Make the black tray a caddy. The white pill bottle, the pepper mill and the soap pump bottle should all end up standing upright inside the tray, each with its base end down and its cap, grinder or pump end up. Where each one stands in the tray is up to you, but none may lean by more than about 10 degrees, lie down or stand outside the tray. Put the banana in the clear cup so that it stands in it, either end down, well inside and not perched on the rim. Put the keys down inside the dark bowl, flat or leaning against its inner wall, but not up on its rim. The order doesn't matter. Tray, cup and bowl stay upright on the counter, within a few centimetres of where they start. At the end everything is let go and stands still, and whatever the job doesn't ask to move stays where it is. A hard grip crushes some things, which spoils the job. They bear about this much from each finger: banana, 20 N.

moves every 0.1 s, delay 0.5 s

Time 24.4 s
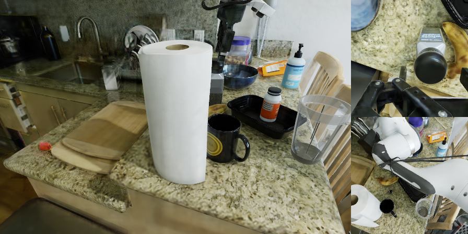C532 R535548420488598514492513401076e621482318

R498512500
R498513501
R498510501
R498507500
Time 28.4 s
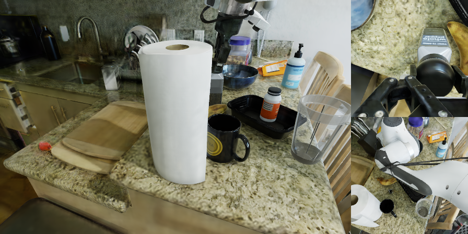C532 R534555421486598516492515401052e620483318

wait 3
R500490500
R500479500
R502466498
R504455496
R510450490
R516450484
R523454477
R529457471
R534463466
R538468462
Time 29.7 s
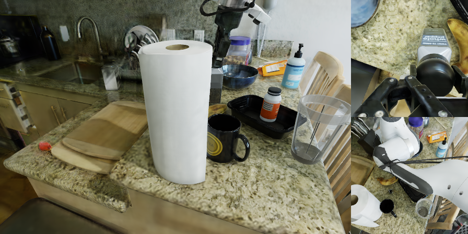C532 R534547422486598516492515401052e621482318

R541472460
R542474459
R543475458
R544476458
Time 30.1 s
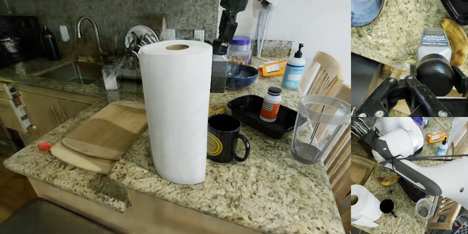C532 R537536417485598516492515401052e625478314

R544476458
R544476458
R544476459
R544477459501501497490
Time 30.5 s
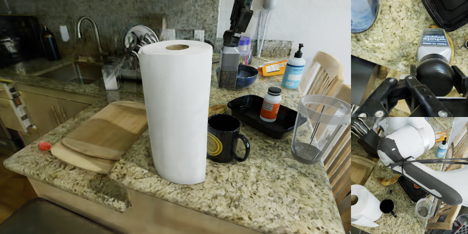C532 R544529409484598515492514401052e632473306

R545480459501501497490
R545482458
R545489458
R545495457
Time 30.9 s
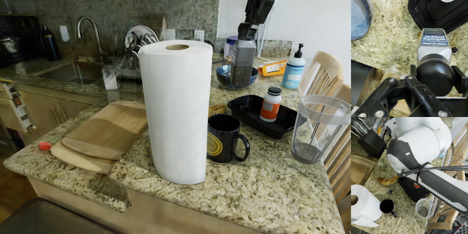C532 R553523400484598514492513401052e640469298

R543508460
R541519463
R534530470502501498490
R527535477503501499490
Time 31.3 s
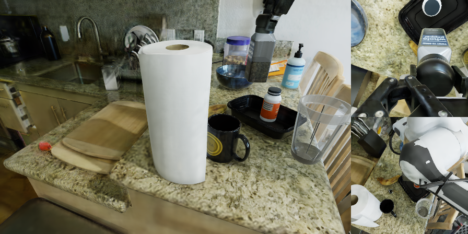C532 R561518391484598514493513401052e648466290

R521527485503501499490
R517525489503501499490
R514521493504501499490
R512519495504501499490
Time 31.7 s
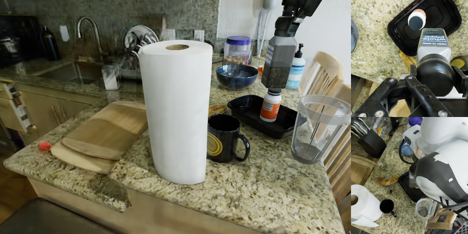C532 R570521382486598512493512401052e656465282

R512516495504501499490
R511512495503501499490
R511508495503501500490
R510506496503501500490
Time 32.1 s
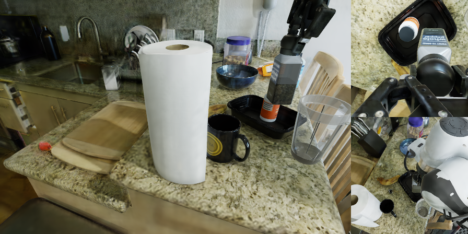C532 R572531379486598512493511401052e659465279

R510505496504501500490
R510505496503501500490
R510506496503501499490
R510503496503501499490
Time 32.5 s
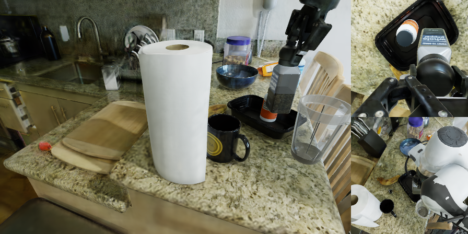C532 R573537379486598512493511401052e659465278

R510500497503501499490
R510498497503501500490
R509496497503501500490
R509496497503501500490
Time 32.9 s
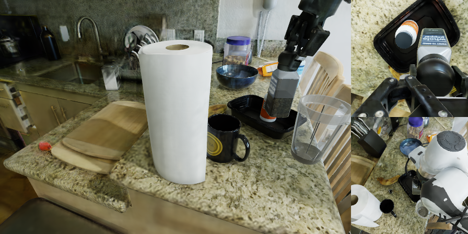C532 R573540379486598513493512401052e659465278

R510496497503501500490
R509496497503501499490
R507497497
R504498498
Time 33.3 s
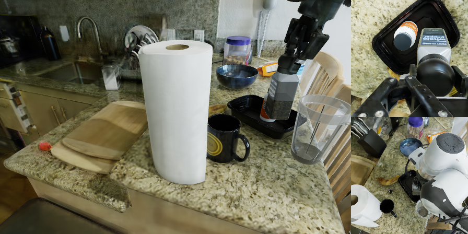C532 R573541379486598513493512401052e660465278

hold
R498501500
R497502501
R497501501
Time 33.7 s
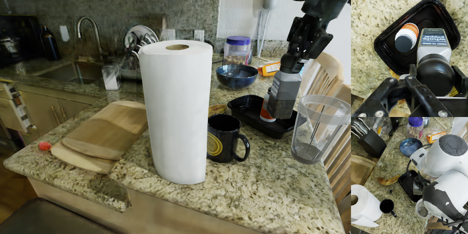C532 R575540378487598515493514401052e661466276

R497501501
R497501501
R498501502
R498501502
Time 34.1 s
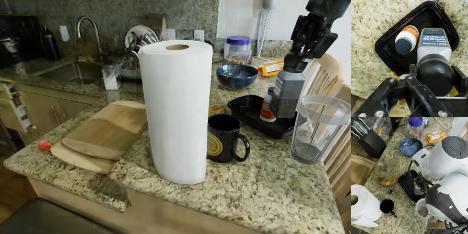C532 R576539378487598516492515401052e662466275

R499501503
R499500502
R499499502
R499498502
R499498502
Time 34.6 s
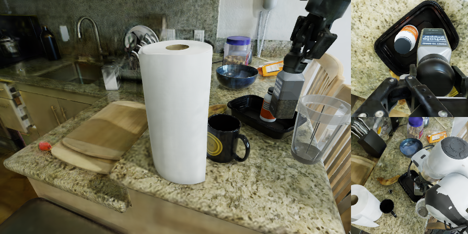C532 R575540377487598516492515401052e662466275

R499498501
hold
hold
hold
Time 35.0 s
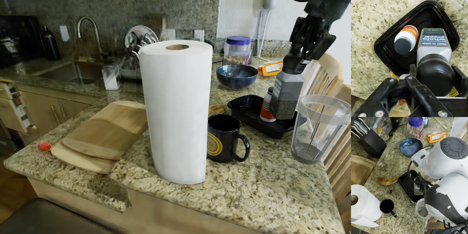C532 R575540378487598516492515401052e662466276

hold
hold
R501509499
R501518499
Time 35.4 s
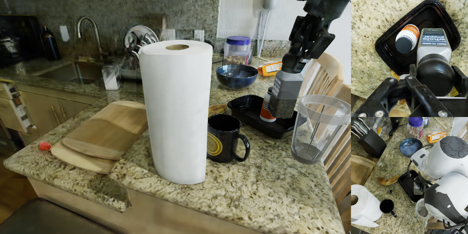C532 R575540378487598516492515401052e661466276

R501525500
R501528500
R501526499
R501522498
R502514498
R502511498
R502510498
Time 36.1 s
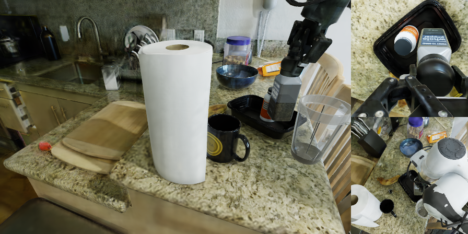C532 R575544379488598515492514401052e660466277

R502512498501500502490
R502513498
R502514498
R501511498
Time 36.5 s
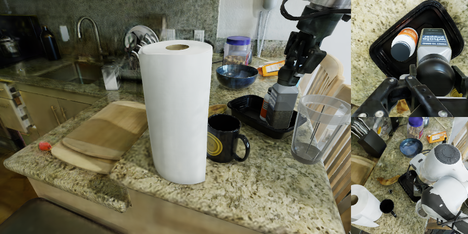C532 R575549379488598515492514401052e660465278

R501508498
R501505498
R501504498
R501503498
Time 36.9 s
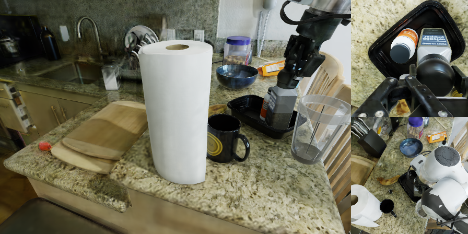C532 R575552379488598515492514401052e659465278

R501503497
R501502497
R501500497
R501500496
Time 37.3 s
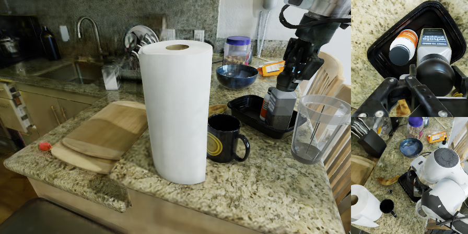C532 R575553379488598515492514401052e659465279

R501500497
R501500497
R501500497
hold
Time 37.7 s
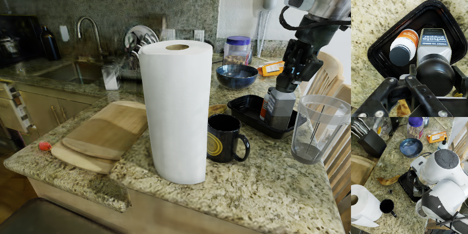C532 R575554379487598516491515401052e659465278

hold
hold
hold
hold
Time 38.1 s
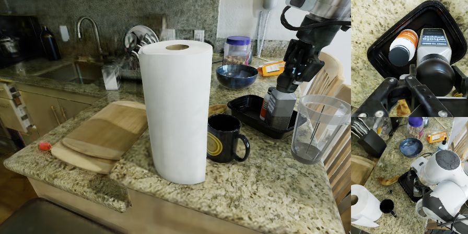C532 R575554379487598516491515402052e660465278

R500500500499500500518
R500500500499500500518
R500500500499500500518
R500500501500500500513
